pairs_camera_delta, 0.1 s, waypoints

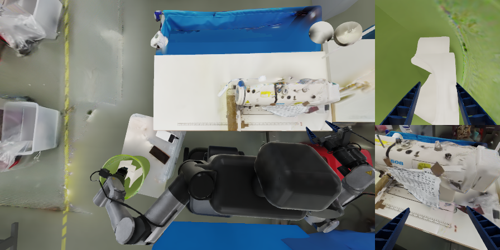R 690 5 843, -21 -73 65, 95 -31 -4, 101. L -397 308 1005, -15 2 99, 36 -93 7, 58. Camera 1113, -5 -6 -100

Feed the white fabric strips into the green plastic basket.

L: position x=-20 y=-11 z=+23 rotation rx=+0.2 ry=+0.0 rz=+0.3 grip=-40
